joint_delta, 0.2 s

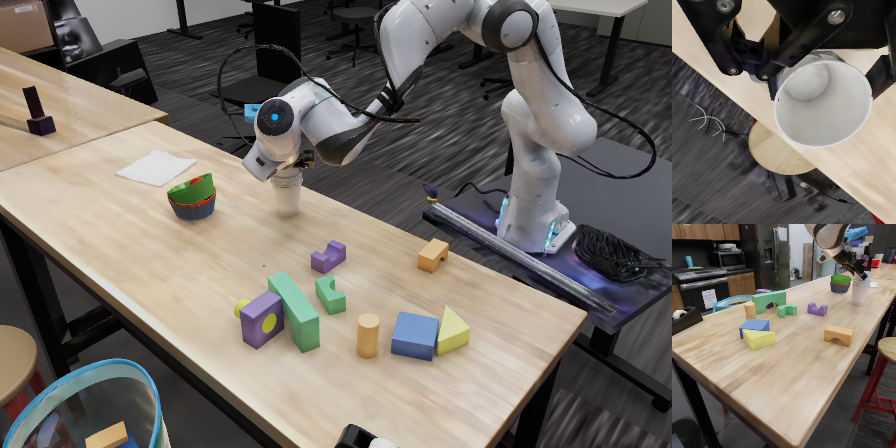R joints -14 23 -7 -100 -44 104 -56, 504 -361 129, -43 -61 -67, 82 -58 0, 76. Camera 1161 683 745, -52 -67 -53, -79 62 0

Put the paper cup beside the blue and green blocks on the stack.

R499500501500500500500501
